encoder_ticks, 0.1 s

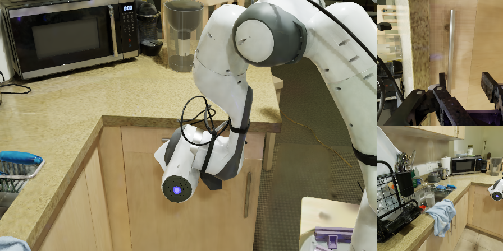R joints -15 36 -6 -126 -112 120 73, 481 -381 -48, 15 -94 -32, -8 31 -95, 50. Camera 214 652 646, 22 -84 -49, -97 -26 0
1875,2454,1981,614,779,3411,2873,50

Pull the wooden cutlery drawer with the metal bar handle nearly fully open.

1872,2525,1967,674,749,3379,2910,50
